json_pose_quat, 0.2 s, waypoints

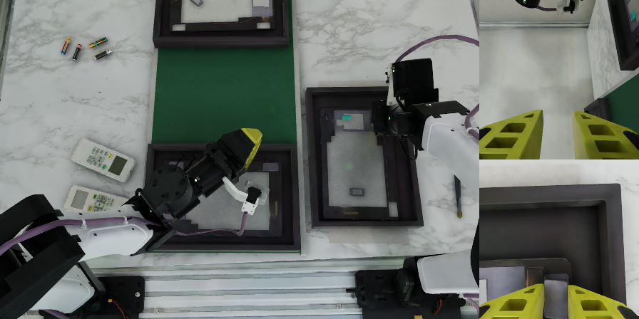R 343 -299 37, 42 -8 -90, -7 -100 6, 16. L 258 -19 166, 63 -78 -3, -1 3 -100, 20. Camera -1 -2 856, 30 2 -95, -2 -100 -3
{"right": {"position": [0.343, -0.299, 0.037], "rotation": [0.036, 0.975, -0.030, 0.215], "gripper": 0.016}, "left": {"position": [0.258, -0.019, 0.166], "rotation": [0.235, -0.235, 0.678, -0.656], "gripper": 0.020}}

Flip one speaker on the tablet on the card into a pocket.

{"right": {"position": [0.343, -0.298, 0.037], "rotation": [0.032, 0.975, -0.026, 0.220], "gripper": 0.029}, "left": {"position": [0.258, -0.019, 0.165], "rotation": [0.238, -0.238, 0.675, -0.656]}}
